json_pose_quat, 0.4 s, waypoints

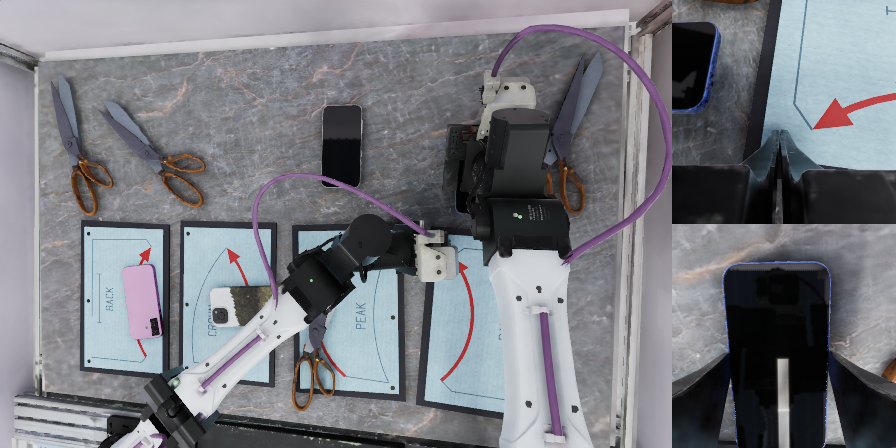R 536 -311 34, 51 1 -86, -1 -100 -2, 72. L 406 -260 25, 6 -91 -40, -100 -6 0, 0. Camera 456 -199 681, -3 19 -98, 1 -98 -19
{"right": {"position": [0.536, -0.311, 0.034], "rotation": [0.007, -0.965, 0.009, -0.263], "gripper": 0.072}, "left": {"position": [0.406, -0.260, 0.025], "rotation": [0.373, 0.610, -0.574, 0.398], "gripper": 0.000}}

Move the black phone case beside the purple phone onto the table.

{"right": {"position": [0.554, -0.314, 0.034], "rotation": [-0.001, -0.955, 0.007, -0.297], "gripper": 0.056}, "left": {"position": [0.404, -0.258, 0.020], "rotation": [0.371, 0.618, -0.575, 0.388]}}
